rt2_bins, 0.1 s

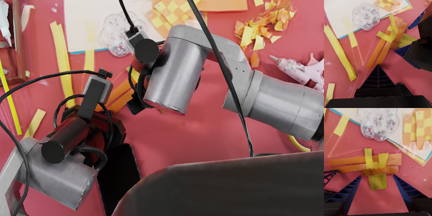R 371 1 14, 22 13 -97, 48 -88 -1, 98. L 332 113 12, 51 -26 -82, -45 -89 0, 0. Camera 136 21 880, 22 -2 -98, -10 -99 0

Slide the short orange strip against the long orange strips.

0 129 127 128 128 129 129 14 128 128 128 128 128 128 255
